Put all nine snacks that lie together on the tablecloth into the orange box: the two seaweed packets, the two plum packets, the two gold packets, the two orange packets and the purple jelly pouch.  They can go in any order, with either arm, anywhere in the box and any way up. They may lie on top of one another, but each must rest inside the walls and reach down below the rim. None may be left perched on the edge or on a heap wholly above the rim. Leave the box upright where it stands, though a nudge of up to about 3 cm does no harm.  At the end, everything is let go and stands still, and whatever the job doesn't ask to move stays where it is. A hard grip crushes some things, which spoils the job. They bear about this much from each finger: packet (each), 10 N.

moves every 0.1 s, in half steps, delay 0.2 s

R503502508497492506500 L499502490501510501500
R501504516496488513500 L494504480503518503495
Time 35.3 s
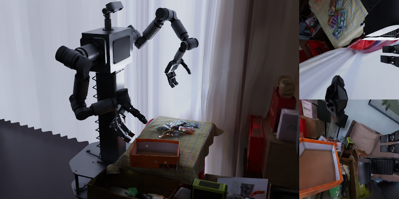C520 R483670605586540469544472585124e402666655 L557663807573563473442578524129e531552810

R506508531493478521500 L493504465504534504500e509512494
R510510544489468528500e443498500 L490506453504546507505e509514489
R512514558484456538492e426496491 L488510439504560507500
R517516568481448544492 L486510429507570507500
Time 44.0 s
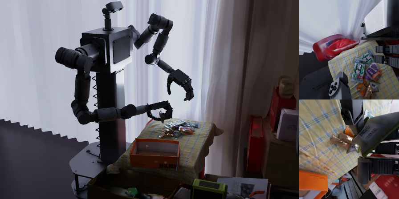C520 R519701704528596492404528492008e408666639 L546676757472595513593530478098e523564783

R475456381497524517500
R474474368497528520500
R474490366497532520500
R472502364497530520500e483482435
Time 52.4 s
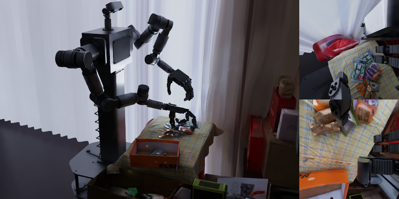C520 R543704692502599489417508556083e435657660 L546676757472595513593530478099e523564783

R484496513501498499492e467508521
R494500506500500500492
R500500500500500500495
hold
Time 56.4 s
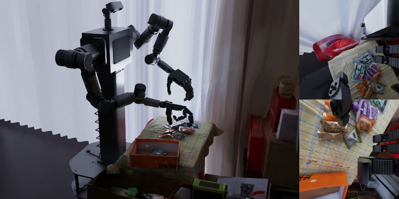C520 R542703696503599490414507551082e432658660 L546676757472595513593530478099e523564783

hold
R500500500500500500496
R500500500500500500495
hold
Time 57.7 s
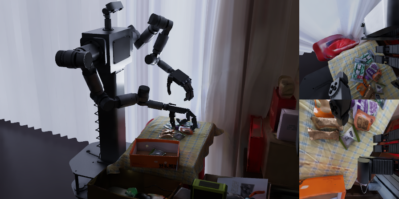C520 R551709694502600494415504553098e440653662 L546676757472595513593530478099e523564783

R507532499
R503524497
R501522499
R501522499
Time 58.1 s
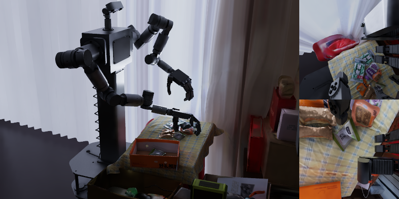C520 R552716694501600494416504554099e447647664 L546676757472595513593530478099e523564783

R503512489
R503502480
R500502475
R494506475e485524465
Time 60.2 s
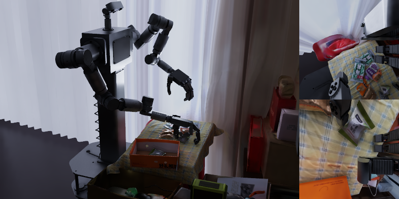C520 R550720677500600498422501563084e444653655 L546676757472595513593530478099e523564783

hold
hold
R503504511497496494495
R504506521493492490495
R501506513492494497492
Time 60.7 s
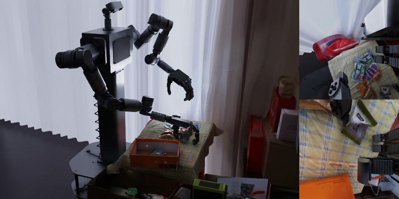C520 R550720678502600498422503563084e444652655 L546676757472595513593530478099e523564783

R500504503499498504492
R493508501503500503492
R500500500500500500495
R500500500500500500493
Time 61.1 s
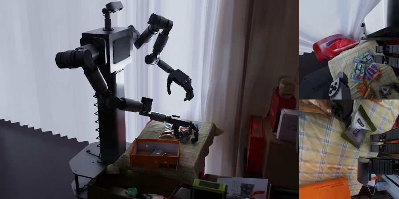C520 R550721680503600495420505560068e445651657 L546676757472595513593530478099e523564783

hold
hold
hold
hold
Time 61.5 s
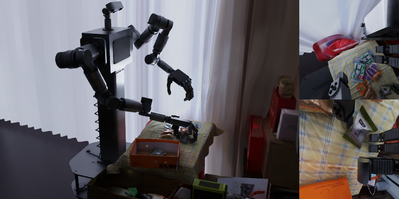C520 R550721680503600496420505560059e444652657 L546676757472595513593530478099e523564783

R497502503
R494504506
R496504504500500503495
R499506501501500504495
R500506503500500500492
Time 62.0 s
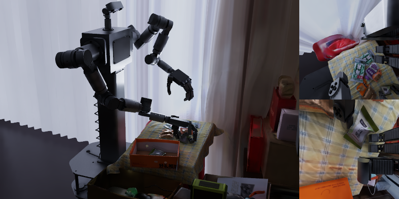C520 R549721680503600495420505560057e444652657 L546676757472595513593530478099e523564783

R497506503499500496493
R496504504496500490492
R494504506494500486495
R496502504496498490494
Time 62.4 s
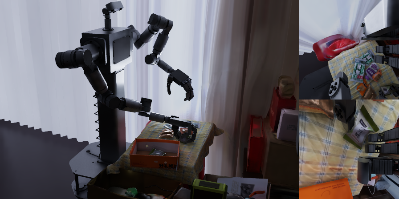C520 R549722681506600495421508561042e445651659 L546676757472595513593530478099e523564783

hold
hold
hold
hold
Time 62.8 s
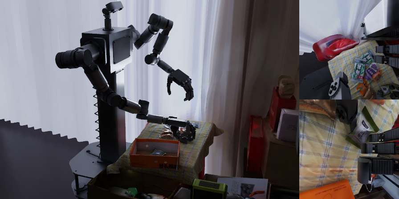C520 R549722682511599493421513560032e446649661 L546676757472595513593530478099e523564783

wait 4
R500496500
R500492500
R499486499
R500480500
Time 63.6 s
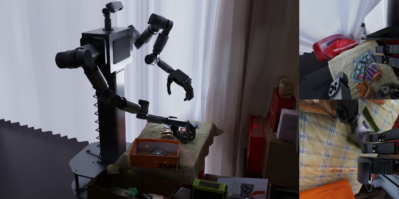C520 R549721681510599493421512560031e444651659 L546676757472595513593530478099e523564783

R499474501
R500466500
R499466501
R499466501e472516503
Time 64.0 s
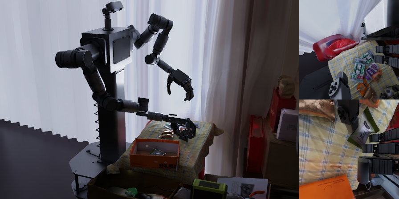C520 R549716681510599493421513560031e440654657 L546676757472595513593530478099e523564783

R499480501e480510506
R499496501
hold
hold
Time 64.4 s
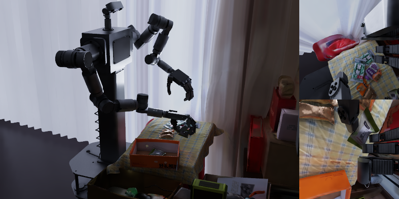C520 R548712681510599493421512560031e436657656 L546676757472595513593530478099e523564783

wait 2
R492488489499500501500
R486476477
R472460460499500504500
R461446446496500504500
R445442428496498504500
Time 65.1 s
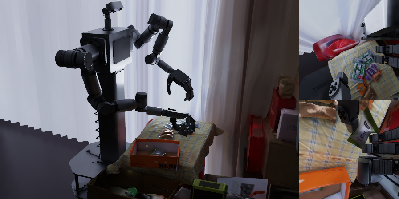C520 R544704675508599490420513559031e429661649 L546676757472595513593530478099e523564783

R434440411494498506500
R425462399494498508500e434514408
R421482392493498507500e433504401
R420498388493498507500
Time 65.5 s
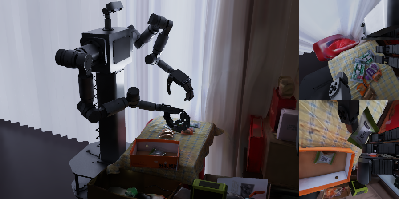C520 R533694659505599485419513557031e418664635 L546676757472595513593530478099e523564783

R420506385490498507500
R424510392490498507500
R430510401490496507500
R445518425486496506500
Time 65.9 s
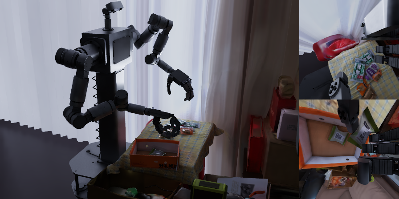C520 R515695632500598478418512555031e402661614 L546676757472595513593530478099e523564783

R459526445480498506500
R477538472473498504500e484498499
R493546490469496503500e498512521
R500546500479498501500
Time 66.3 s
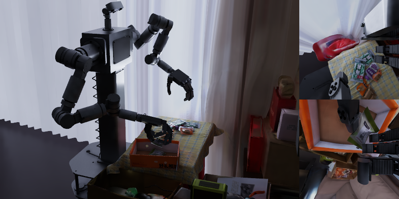C520 R508700622497594465416517552031e395658608 L546676757472595513593530478099e523564783

R500542500489500500500
R500540500
R500540500
R500522500
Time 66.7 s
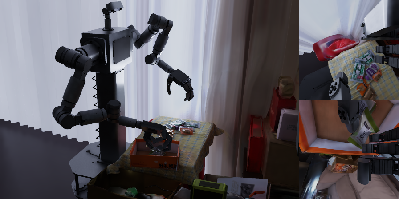C520 R507709623497590456416522549031e394660612 L546676757472595513593530478099e523564783

R500504500
hold
hold
hold
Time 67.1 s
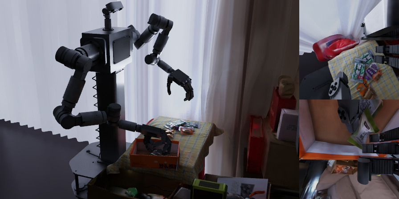C520 R507712623497589455416521549031e394661614 L546676757472595513593530478099e523564783

R500500500500500500518
R500500500500500500518
R500500500500500500505
hold
hold
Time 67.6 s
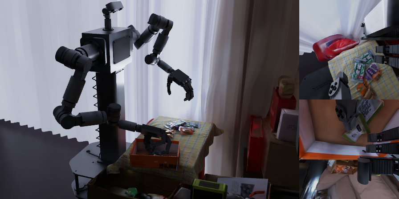C520 R507712623497589455416521549044e394661614 L546676757472595513593530478099e523564783

hold
R500498500500500500516
R500496500500500500516
R500482500500500500508
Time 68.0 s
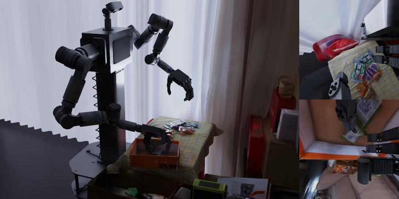C520 R507712623497589455416522549052e394661614 L546676757472595513593530478099e523564783

R500468500
R500444500
R500426503
R501434518503498500500
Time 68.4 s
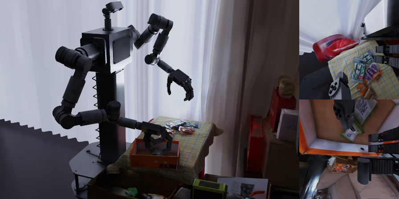C520 R507705622497589455416522549058e395660612 L546676757472595513593530478099e523564783

R503448534
R507468561508492503514
R511486582513488504514e530510516
R512496606511484506519
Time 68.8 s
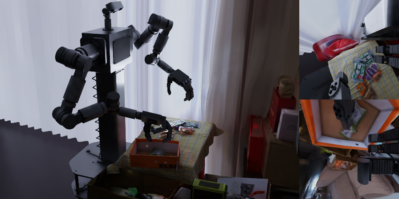C520 R508693630498590457414520547065e399660611 L546676757472595513593530478099e523564783

R516498622511484506514
R516500630514482506521
R516502630516480504516e527520569
R516510627511484503508e514520588
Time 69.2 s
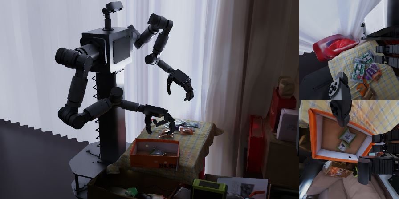C520 R511693657499594466407512536093e406663621 L546676757472595513593530478099e523564783

R514518627511490503500
R512518609508490503500
R512516589507490504500
R508514562506494503500e494504562
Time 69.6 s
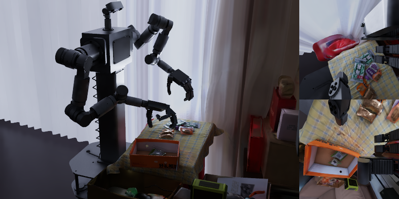C520 R514697680499596472404508529097e410666634 L546676757472595513593530478099e523564783

R505508542503496500500e480504559
R500506523
R500500508
hold
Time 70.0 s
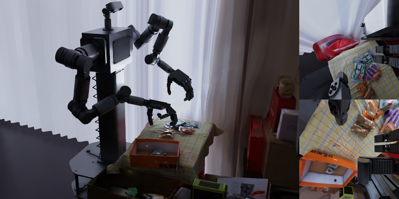C520 R515699690499597474403506525097e410666644 L546676757472595513593530478099e523564783

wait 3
R511514500500502500500
R523530500500506500500
R531552503500508500505
R535568504500508500505e504492561
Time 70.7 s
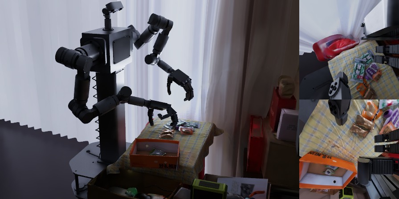C520 R517702689499597474404506528097e410666647 L546676757472595513593530478099e523564783

R521562502e498492549
R506550503
R501538501
R501532501
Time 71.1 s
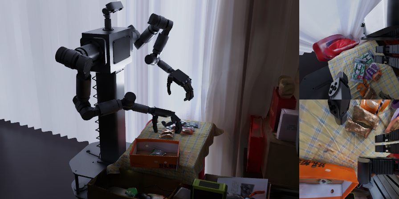C520 R522715690498597475405506531100e411665655 L546676757472595513593530478099e523564783

R501518501500500500495
R500504503500500500495
R500502503500500500492
R501504501501500499494
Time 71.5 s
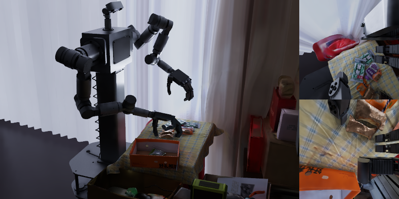C520 R522719690498597474405506531094e410665658 L546676757472595513593530478099e523564783

R501504501500500497492
R500504503499500499495
R500502503499500499492
R500502503500498497494
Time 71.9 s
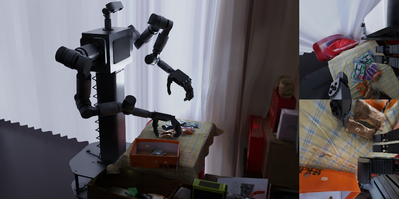C520 R523719690499597474405508531080e410664659 L546676757472595513593530478099e523564783

R499502501500498497495
R500500500500500500495
hold
R499500501500500500505
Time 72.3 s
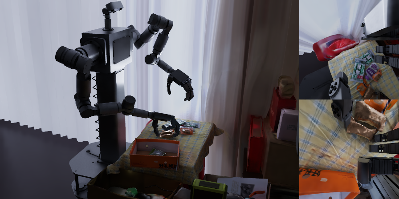C520 R523719691501597474405509530070e409664660 L546676757472595513593530478099e523564783

hold
hold
hold
hold
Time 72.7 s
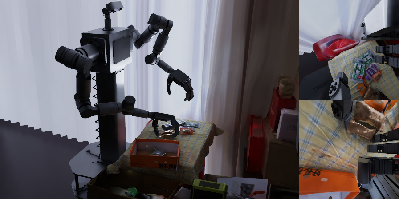C520 R522719691501597474405509530070e409664660 L546676757472595513593530478099e523564783

R500500500500500500496
hold
hold
hold
hold
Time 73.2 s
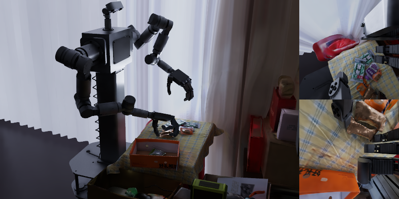C520 R522719691501597474405509530065e409664660 L546676757472595513593530478099e523564783

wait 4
R500496500
R500492500
R500486500
R500478500
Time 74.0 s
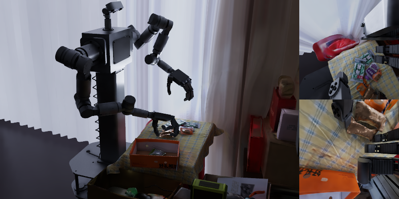C520 R522719691500597474405508531064e409664659 L546676757472595513593530478099e523564783

R500470500
R500464500
R500464500
R500466503
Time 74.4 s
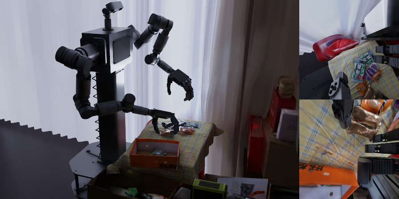C520 R522713691500597474405508531063e409665657 L546676757472595513593530478099e523564783

R499480501
R500494500
hold
hold
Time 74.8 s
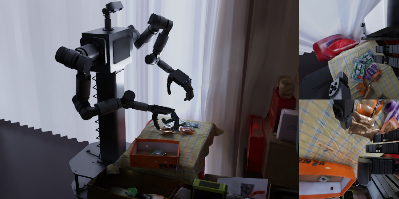C520 R522708691500597475405508530063e410665655 L546676757472595513593530478099e523564783

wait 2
R496490490
R492478477
R485460459501498501500
R479446445
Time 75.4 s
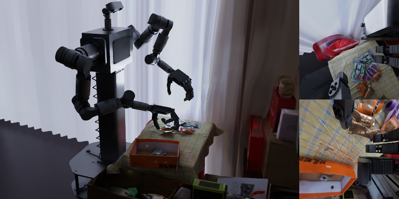C520 R521706688500597474405508531063e410666650 L546676757472595513593530478099e523564783

R469442421500498503500
R462440402500498503500
R458462387501496504500
R454484380500496506500
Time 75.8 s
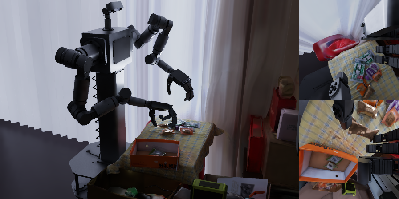C520 R514693669499597475404506529063e406664629 L546676757472595513593530478099e523564783

R454498377499496504500
R455504378500496503500
R459510391499496504500
R465512408497496503500
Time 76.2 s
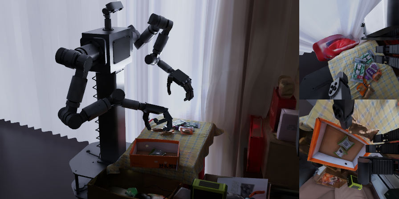C520 R505692644497597475404503527063e399656605 L546676757472595513593530478099e523564783

R475522440499498504500
R485532465499500507500e500470463
R494546486499502507500e510488484
R500556492497502506500
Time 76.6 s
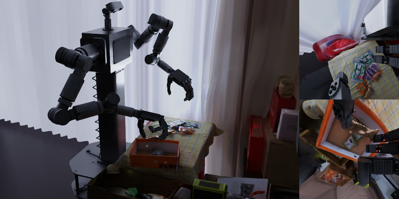C520 R501698633493596475403499526063e394649594 L546676757472595513593530478099e523564783

R500550500
R500540500
R500522500
R500506500
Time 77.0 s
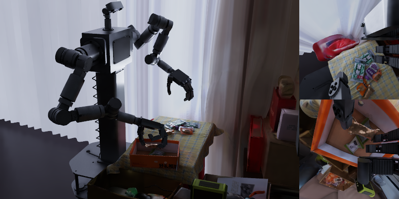C520 R501707632491596474404498527063e395649594 L546676757472595513593530478099e523564783

hold
hold
R501500501500500500522
R501500501500500500522
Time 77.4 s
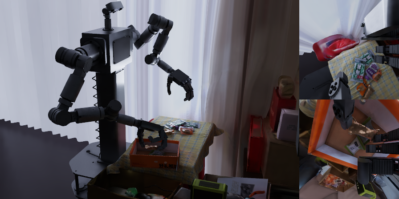C520 R500708632490596474404497527063e394650595 L546676757472595513593530478099e523564783

R500500500500500500506
hold
hold
hold
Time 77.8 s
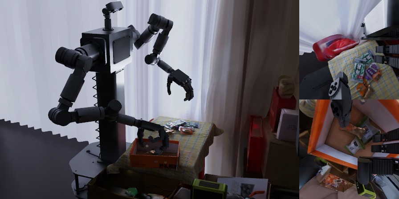C520 R500708632490596474404497527079e394650595 L546676757472595513593530478099e523564783

R500498500500500500519
R500496500500500500519
R500478500500500500509
R500462500
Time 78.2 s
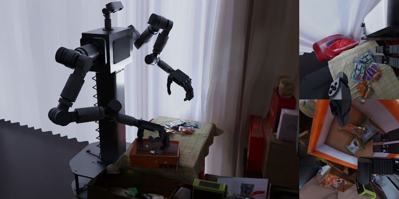C520 R501707632490596475404497527095e395649594 L546676757472595513593530478099e523564783

R501442507
R504428513
R511444537
R515466561500500497500e539528528
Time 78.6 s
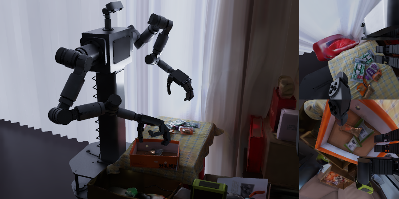C520 R501696634490596475404498527095e398649594 L546676757472595513593530478099e523564783

R522484596501502496500e544558572
R532494618500504494500
R535498634501504493500
R536500639501504493500
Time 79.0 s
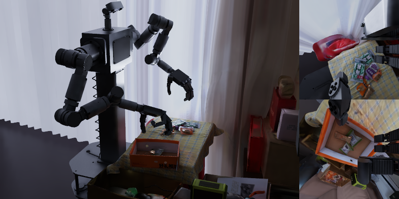C520 R506692652493596474404500528095e406656605 L546676757472595513593530478099e523564783

R536510639503502494500
R538516637501502496500e509524660
R532520618e495512648
R525524605503502497500
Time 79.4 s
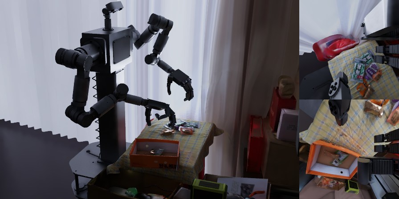C520 R514695684496596474405504529095e412665637 L546676757472595513593530478099e523564783

R518520572
R513512550
R507506521e489494540
R503500506e486498525
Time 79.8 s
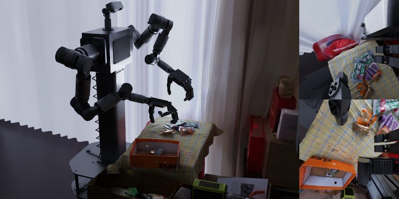C520 R517699697497597474405505530095e411665654 L546676757472595513593530478099e523564783

hold
hold
hold
hold
